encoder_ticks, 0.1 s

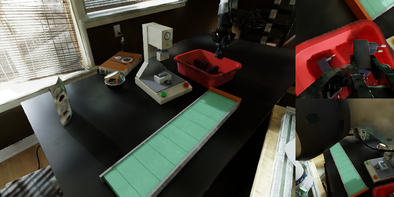R joints -44 45 -9 -75 15 91 -12, 426 -437 198, -17 46 -87, 69 69 23, 28. Camera 191 502 535, 51 -63 -59, -80 -60 -4
1553,2562,1944,1200,2219,3080,1906,28

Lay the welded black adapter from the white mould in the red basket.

1613,2596,1956,1155,2114,3179,1771,0
